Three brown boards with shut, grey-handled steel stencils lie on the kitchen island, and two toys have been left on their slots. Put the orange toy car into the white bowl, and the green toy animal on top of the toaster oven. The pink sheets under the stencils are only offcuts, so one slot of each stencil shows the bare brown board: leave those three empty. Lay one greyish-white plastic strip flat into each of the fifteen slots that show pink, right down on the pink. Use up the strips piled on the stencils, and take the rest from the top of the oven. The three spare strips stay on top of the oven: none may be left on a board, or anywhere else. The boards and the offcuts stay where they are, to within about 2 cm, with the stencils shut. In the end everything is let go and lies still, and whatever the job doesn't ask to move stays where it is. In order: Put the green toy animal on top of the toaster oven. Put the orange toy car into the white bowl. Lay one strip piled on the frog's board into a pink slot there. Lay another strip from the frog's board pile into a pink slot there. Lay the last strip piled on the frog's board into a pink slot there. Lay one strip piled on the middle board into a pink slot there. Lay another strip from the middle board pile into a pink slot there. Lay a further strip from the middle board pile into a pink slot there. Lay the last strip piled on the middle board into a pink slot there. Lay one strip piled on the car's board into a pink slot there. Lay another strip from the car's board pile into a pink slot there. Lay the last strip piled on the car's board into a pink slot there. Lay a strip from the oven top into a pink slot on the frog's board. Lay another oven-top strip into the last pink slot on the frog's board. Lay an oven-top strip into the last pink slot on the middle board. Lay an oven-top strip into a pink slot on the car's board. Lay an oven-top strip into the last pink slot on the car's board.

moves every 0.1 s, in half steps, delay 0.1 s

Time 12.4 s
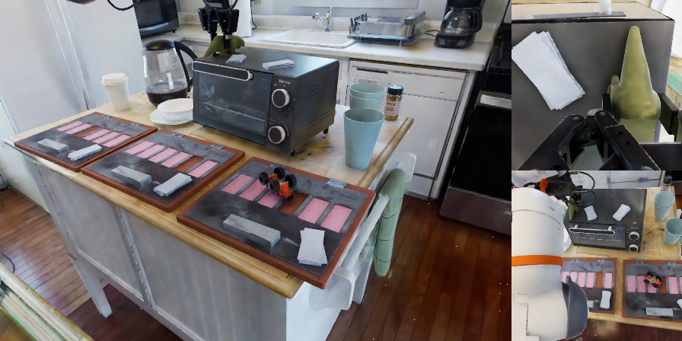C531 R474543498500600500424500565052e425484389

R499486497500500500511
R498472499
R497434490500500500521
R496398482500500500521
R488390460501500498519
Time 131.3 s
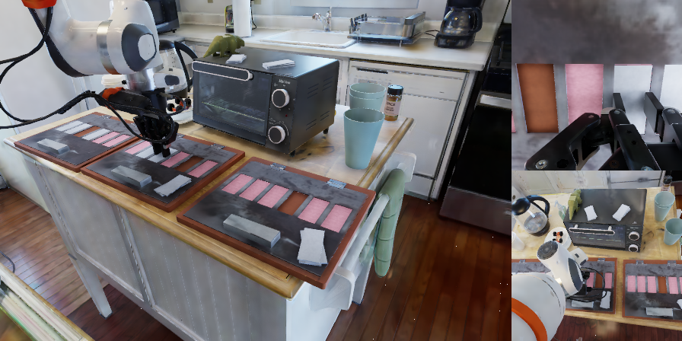C531 R437596435500600500415500553027e418448356

R498476499500500500526
R508458475500500500524
R518440453500502500515
R528440425498502499506
R536448402
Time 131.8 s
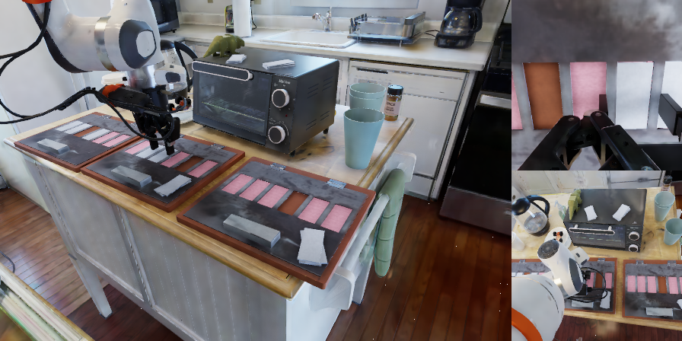C531 R439593434500600502416499555054e416446354

R534464389
R531476386496498499500
R529482390
R530486394500498500500
R527490402
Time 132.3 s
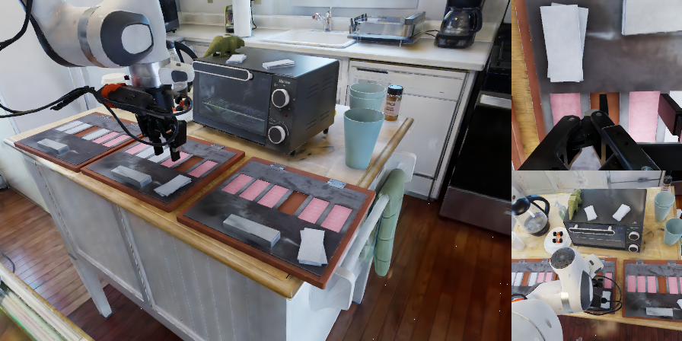C531 R446590416500600500418500557053e409440346

R524494411501498498500
R518494428
R512502445
R510508459
R507512467
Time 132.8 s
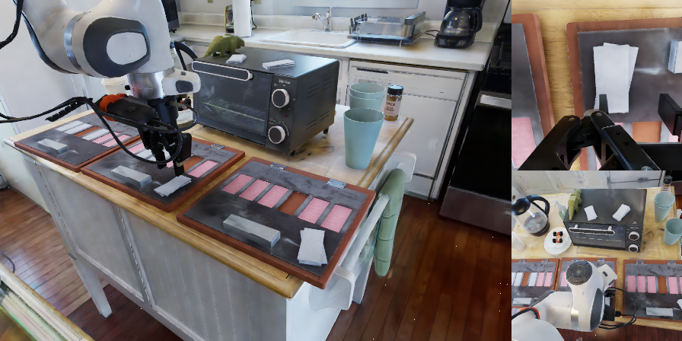C531 R451591403500600500418500558053e406438342

R508514471
R508514477500496500500
R506512483
R503516491
R501518496
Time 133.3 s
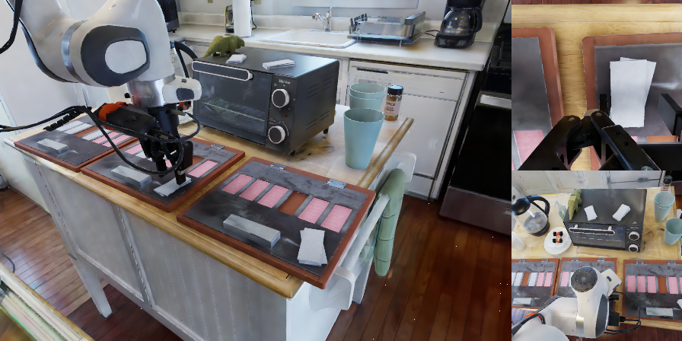C531 R452593398501600500418501557053e407439342

R500520500
R497518503
R496512505
R497506508
R497502508
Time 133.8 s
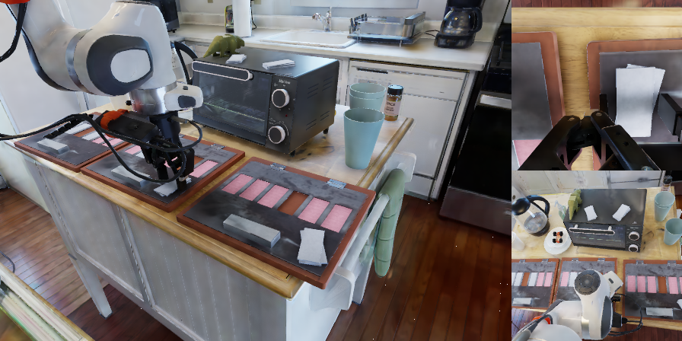C531 R453596397500600500418500557053e410440342

R499500508
R499498508
R499498508
R502498507
R502498505
